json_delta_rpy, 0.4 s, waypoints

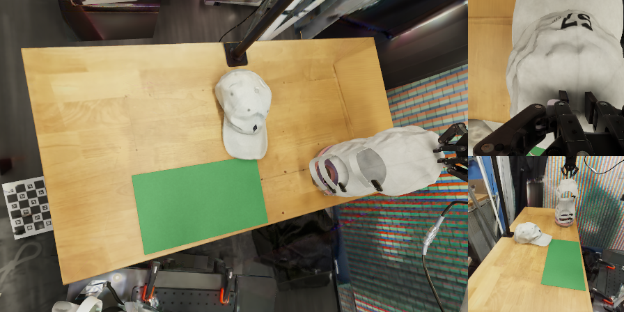R 598 -412 375, 6 -13 -99, -90 -43 0, 17. Camera 383 292 886, 19 -35 -92, 15 -91 38

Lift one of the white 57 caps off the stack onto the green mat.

{"arm": {"position": {"x": -68.7, "y": 158.9, "z": -4.0}, "rotation": {"roll": 0.4, "pitch": 0.1, "yaw": -1.3}, "grip": 0.01}}
